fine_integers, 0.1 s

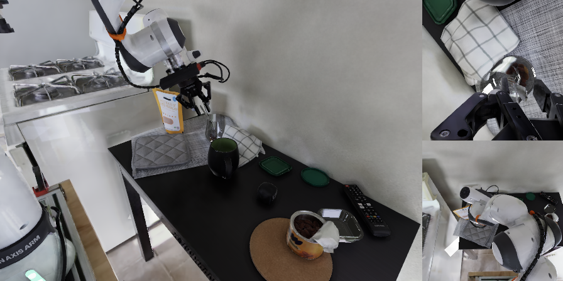R 579 180 152, 30 -31 -90, -63 64 -43, 37. Camera 112 -426 507, 54 65 -54, 77 -64 0
57915,18041,15230,-10982,26952,-6150,3712

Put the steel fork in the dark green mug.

57901,18105,15270,-11011,26948,-6143,3379
